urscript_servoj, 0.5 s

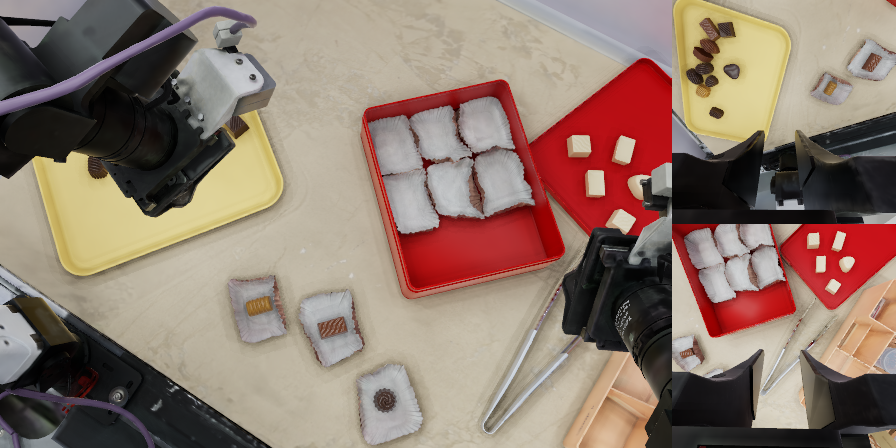R joints 20 84 77 -38 -5 -5, 362 -159 207, 62 32 -72, 46 -89 0, 40. L joints -15 75 78 -74 2 6, 235 241 202, 30 -12 -95, -36 -93 0, 37. Camera 153 -2 751, 22 14 -96, 53 -85 0
servoj([0.3405, 1.4615, 1.3432, -0.6715, -0.0955, -0.0951]) # right
rq_move(137) # right
servoj([-0.2640, 1.3049, 1.3670, -1.2836, 0.0337, 0.0988]) # left
rq_move(147) # left

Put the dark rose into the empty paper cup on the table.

halt
